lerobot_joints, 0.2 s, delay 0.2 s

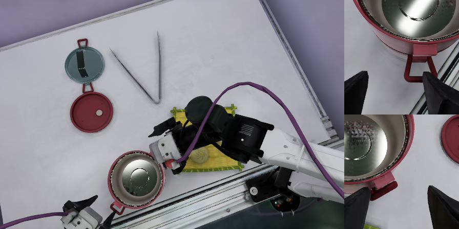R joints 43 78 48 -2 -39 -38, 216 20 172, 4 91 -42, 97 7 24, 61. L joints -5 17 30 -56 40 32, 122 197 152, 49 -69 -53, -82 -58 0, 60. Camera 156 -4 755, 22 -8 -97, -34 -94 0
{"right_j1.pos": 42.9, "right_j2.pos": 78.2, "right_j3.pos": 47.6, "right_j4.pos": -1.7, "right_j5.pos": -39.2, "right_j6.pos": -38.4, "right_grip.pos": 74, "left_j1.pos": -5.3, "left_j2.pos": 16.6, "left_j3.pos": 30.1, "left_j4.pos": -56.3, "left_j5.pos": 40.1, "left_j6.pos": 31.5, "left_grip.pos": 73}

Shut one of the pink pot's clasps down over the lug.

{"right_j1.pos": 42.9, "right_j2.pos": 78.2, "right_j3.pos": 47.4, "right_j4.pos": -1.4, "right_j5.pos": -38.9, "right_j6.pos": -38.2, "right_grip.pos": 73, "left_j1.pos": -6.6, "left_j2.pos": 16.0, "left_j3.pos": 29.7, "left_j4.pos": -55.4, "left_j5.pos": 38.5, "left_j6.pos": 29.8, "left_grip.pos": 73}
